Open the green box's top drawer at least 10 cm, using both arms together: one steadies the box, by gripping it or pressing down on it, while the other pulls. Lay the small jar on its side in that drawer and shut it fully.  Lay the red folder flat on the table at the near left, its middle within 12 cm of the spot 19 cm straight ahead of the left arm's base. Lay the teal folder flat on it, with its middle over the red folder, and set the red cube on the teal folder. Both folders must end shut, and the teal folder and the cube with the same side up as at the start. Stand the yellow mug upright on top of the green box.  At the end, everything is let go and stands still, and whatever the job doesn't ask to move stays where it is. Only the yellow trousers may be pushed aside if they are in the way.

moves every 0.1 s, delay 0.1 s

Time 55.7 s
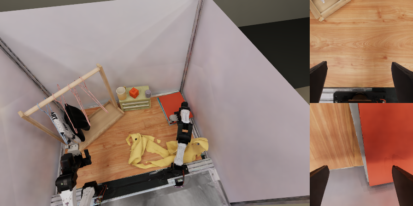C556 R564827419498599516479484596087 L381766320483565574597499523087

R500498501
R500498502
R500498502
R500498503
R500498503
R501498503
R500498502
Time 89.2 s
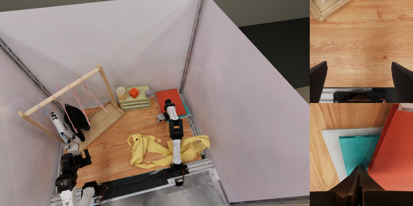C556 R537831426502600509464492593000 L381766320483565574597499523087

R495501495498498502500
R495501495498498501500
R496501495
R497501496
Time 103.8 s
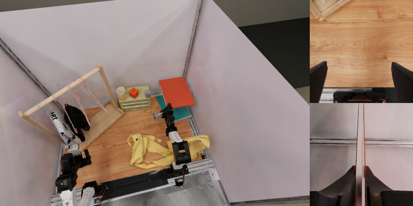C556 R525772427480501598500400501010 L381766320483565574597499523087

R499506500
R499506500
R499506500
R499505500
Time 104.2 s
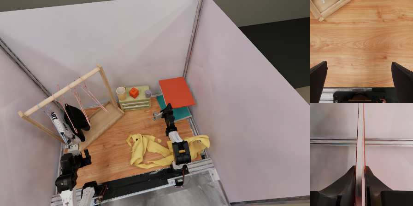C556 R525772427480501598500400501010 L381766320483565574597499523087

R499505500
R492485493501497500491
R486465487503494501491
R477462477503490501491
R471459469505487501491
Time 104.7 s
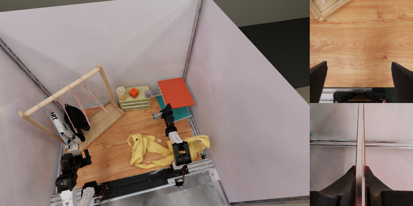C556 R523771426478503597501400503010 L381766320483565574597499523087

R468467467505486501491
R466484466502485500491
R466502466498485499491
R467516465495484498491
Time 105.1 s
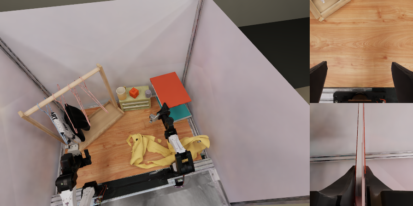C556 R513756417465492593504400493010 L381766320483565574597499523087

R476521474493488497491
R477520473494488497491
R476516470495488498491
R472515463496486498491
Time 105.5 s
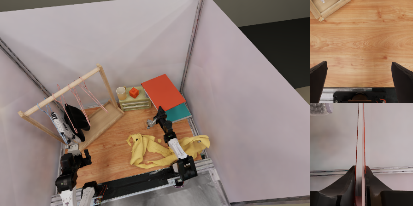C556 R505757408452494588504400495010 L381766320483565574597499523087

R478513470496489498491
R478512469497488498491
R479515469496488498491
R476519464495487497491
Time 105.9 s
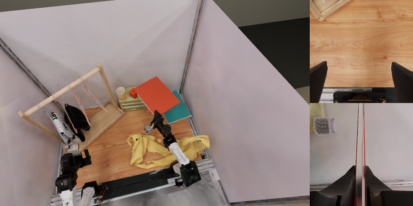C556 R497756398441493581504400495010 L381766320483565574597499523087

R481519471495489497491
R479519470496488497491
R480520469496488497491
R476522464495487496491
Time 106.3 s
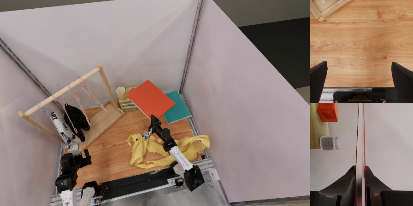C556 R489756388431494572505400496010 L381766320483565574597499523087

R482520472495490496491
R481520472496490496491
R481523472496490496491
R478528467496488496491
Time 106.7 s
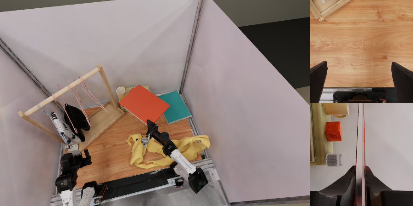C556 R481757377421494562505400497010 L381766320483565574597499523087

R484526475496491496491
R485527476496492496491
R484528475497492495491
R479530469497490495491
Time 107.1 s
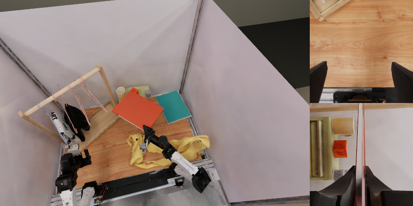C556 R475760368414496552504400499010 L381766320483565574597499523087

R484527476497492496491
R485527478498493496491
R486527478499493496491
R481529472499491496491
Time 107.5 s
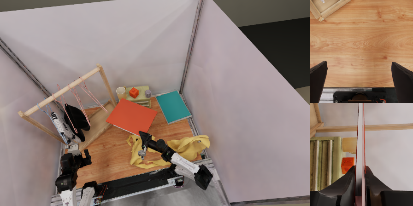C556 R468766359409500542501400502010 L381766320483565574597499523087

R485522477500493498491
R484520477501492498491
R484520479501493499491
R480523474501492499491
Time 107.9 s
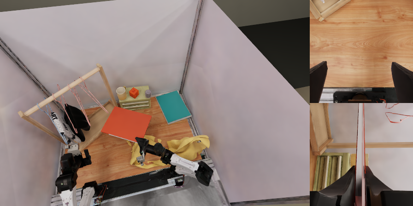C556 R463771350405503531498400504010 L381766320483565574597499523087

R484521479501494498491
R484523480501494498491
R484523481502494498491
R481526477502493499491
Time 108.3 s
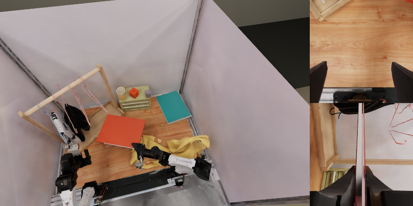C556 R456776341402505520495400504010 L381766320483565574597499523087

R486522482502494498491
R486523481502494498491
R485521482503494499491
R480525477503492499491
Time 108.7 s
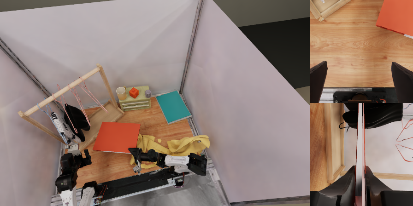C556 R450783334401509512491400505010 L381766320483565574597499523087

R486523481503493499491
R487524481502493498491
R487521480503493499491
R481523475503491500491
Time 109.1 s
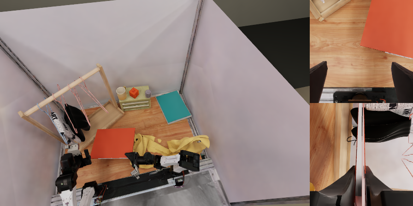C556 R444791327401513503487401504010 L381766320483565574597499523087

R486519480503493500491
R484517481503493500491
R482512481503492502491
R478510479503491503491
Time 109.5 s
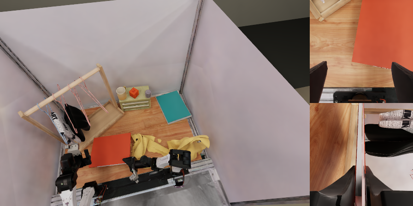C556 R439801320402519495481402503010 L381766320483565574597499523087

R476514477503491501491
R478513478503491501491
R482508483503493502491
R484507488503495502491
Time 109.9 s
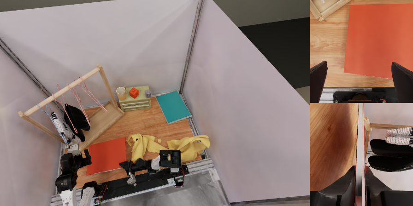C556 R432809313404523485477403501010 L381766320483565574597499523087

R487506492503496501491
R488506493503497501491
R492504495503498501491
R494505495503498500491
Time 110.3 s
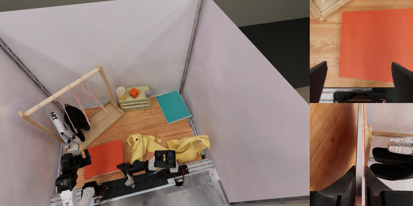C556 R429812311404524483476403500010 L381766320483565574597499523087

R494505496503498500491
R493505497503498500491
R494507497503498499491
R495509496503498499491
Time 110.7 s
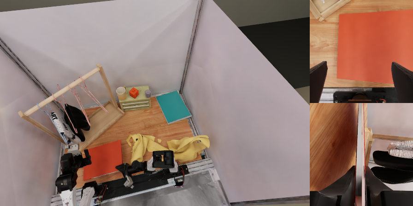C556 R427813310405525482475403499010 L381766320483565574597499523087

R495510495503498498491
R496509496503498499491
R498506498
R500505499
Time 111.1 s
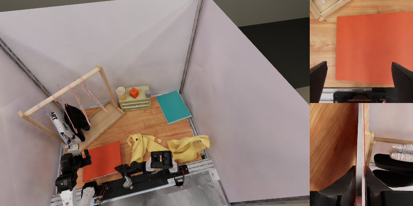C556 R425814308405526481474403498010 L381766320483565574597499523087

R501504500
R501504500
R501504500
R501504500
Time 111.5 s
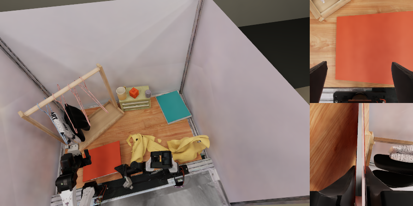C556 R425815308405526481474403497010 L381766320483565574597499523087

R501503500
R501502500
hold
hold
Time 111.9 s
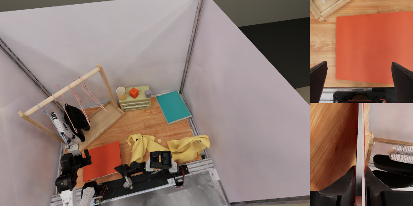C556 R425815308405526481474403496010 L381766320483565574597499523087

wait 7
R501501500500500499516
R501501500500500499516
R501502500499500499514
R503508501498501496500
R503510500498501495500
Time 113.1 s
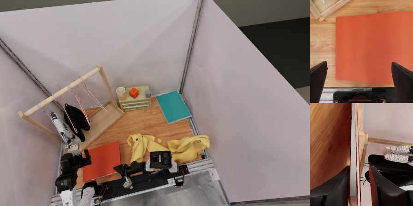C556 R424813308405522481478403494025 L381766320483565574597499523087

R503511500498501495500
R503510500498501495500
R504520501500501487513
R505528501502501480513
R508531502504502476522
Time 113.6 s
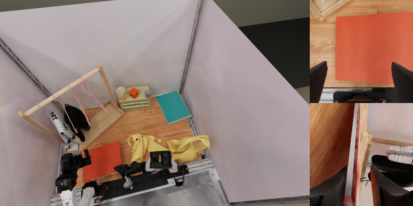C556 R425816308406528481473404495033 L381766320483565574597499523087

R509527502505503475513
R518528504505505476509
R526531505505507475500
R534526508504509478500
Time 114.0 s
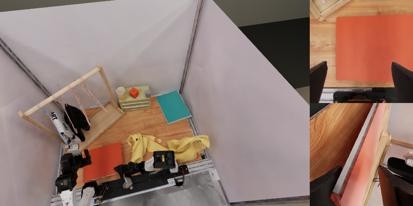C556 R428822309413548485453412493051 L381766320483565574597499523087

R537519510503511482500
R539504513502512486500
R542496516501513488500
R540479521500513488500
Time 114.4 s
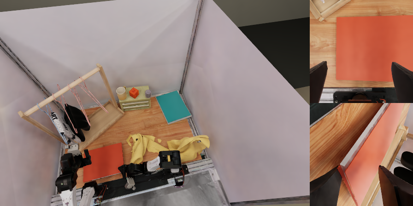C556 R435822310418556492444417495051 L381766320483565574597499523087

R537467525500512488500
R538477531500513485505
R538491538499514483505
R539509539499514481500
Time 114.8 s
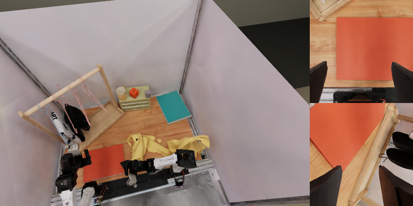C556 R441803316415553500447415500053 L381766320483565574597499523087

R541521540499514480500
R539519539498513483500
R537515542498514486500
R529513532498510489500
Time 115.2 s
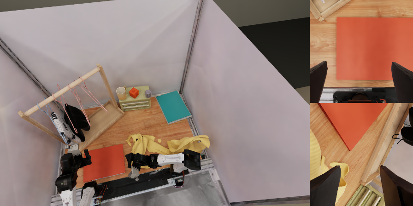C556 R451803331422561513440421510055 L381766320483565574597499523087

R527512529498509490500
R527511529498508490500
R530510534497509490500
R526509528497508491500
